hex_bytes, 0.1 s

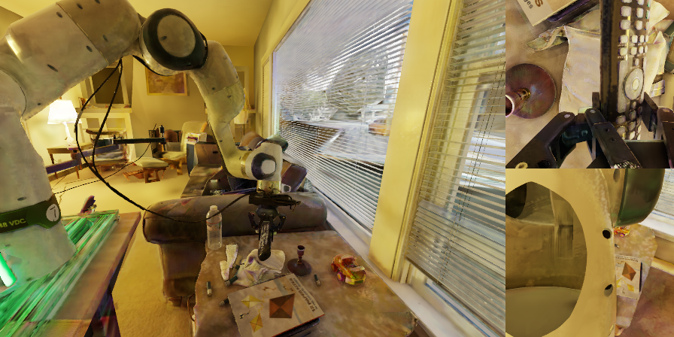R 56 452 665, -3 98 -20, -99 -1 13, 42. Camera 579, 0 27 96, 100 -2 0

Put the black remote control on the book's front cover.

8AC7BE81F82480878BFB0
